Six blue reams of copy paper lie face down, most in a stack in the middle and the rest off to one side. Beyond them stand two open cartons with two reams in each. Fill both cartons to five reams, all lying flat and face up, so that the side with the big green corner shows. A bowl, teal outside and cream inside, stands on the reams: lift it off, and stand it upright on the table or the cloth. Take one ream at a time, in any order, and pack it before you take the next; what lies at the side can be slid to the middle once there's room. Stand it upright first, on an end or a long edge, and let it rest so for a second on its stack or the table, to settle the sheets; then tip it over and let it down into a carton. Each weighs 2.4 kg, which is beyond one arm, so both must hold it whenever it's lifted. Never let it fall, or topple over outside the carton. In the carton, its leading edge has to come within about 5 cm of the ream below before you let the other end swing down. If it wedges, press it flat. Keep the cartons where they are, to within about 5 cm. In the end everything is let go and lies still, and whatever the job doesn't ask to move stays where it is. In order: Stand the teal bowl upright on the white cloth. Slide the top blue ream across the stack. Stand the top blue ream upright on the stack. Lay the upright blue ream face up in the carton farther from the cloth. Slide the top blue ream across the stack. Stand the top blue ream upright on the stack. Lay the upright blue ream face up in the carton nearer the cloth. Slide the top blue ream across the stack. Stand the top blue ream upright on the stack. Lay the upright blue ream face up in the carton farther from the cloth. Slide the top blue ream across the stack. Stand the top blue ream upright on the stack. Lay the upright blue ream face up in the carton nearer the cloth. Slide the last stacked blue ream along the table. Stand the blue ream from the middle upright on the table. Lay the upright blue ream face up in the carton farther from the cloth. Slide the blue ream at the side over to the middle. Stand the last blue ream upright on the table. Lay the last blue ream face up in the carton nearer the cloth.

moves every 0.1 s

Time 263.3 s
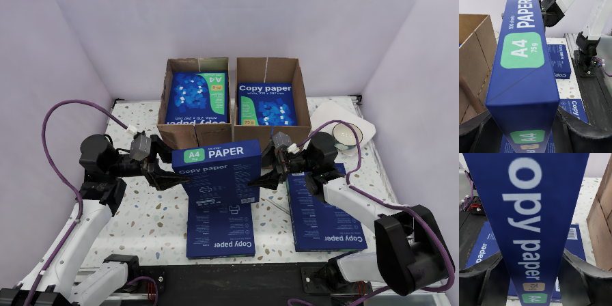C557 R510653332401499488488499599066 L474636328600500504504500400066

R501553487476501493536 L502541503476496504536
R501554492473504492500 L501534515478489504500
R500549497474506492500 L501525522481485504500
R500544500476507493500 L501518525484484504500
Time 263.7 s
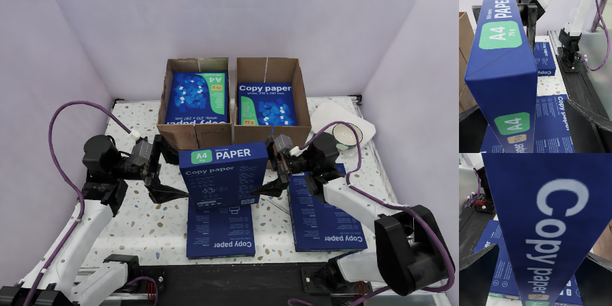C557 R510651330401499483483495598086 L474637324600500496496498400086

R500534504480508494500 L501508525488484503500
R499526507483509496500 L502497526493484502500
R499522509485510496500 L502487525497485501500
R499520511486510497500 L502481525500485500500
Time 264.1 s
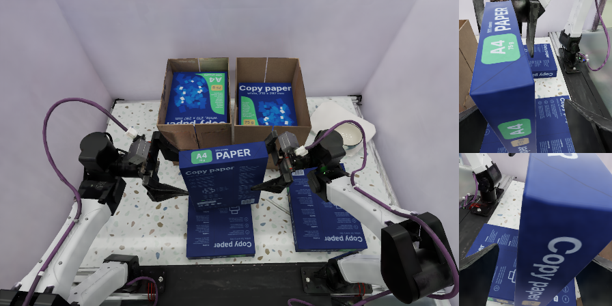C557 R510643330402497482483483597086 L474633324600500495495504400086

R499531512481510496500 L502490525497484500500
R499543513477510495500 L502500526493484500500
R498555513472510494500 L502507526489484500500
R498558513470510493500 L502509527487484501500
